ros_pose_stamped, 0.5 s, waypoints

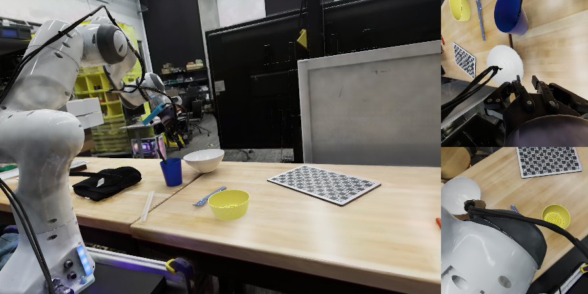R 665 21 118, -12 -45 -88, 22 85 -47, 37. Camera -374 -594 371, 89 38 -23, 36 -92 -13
pose: {position: {x: 0.6648, y: 0.0215, z: 0.1182}, orientation: {x: -0.124, y: -0.962, z: 0.240, w: 0.033}}
gripper: {position: 0.0375}

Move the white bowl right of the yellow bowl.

pose: {position: {x: 0.6547, y: -0.0076, z: 0.0636}, orientation: {x: -0.124, y: -0.962, z: 0.240, w: 0.033}}
gripper: {position: 0.0380}
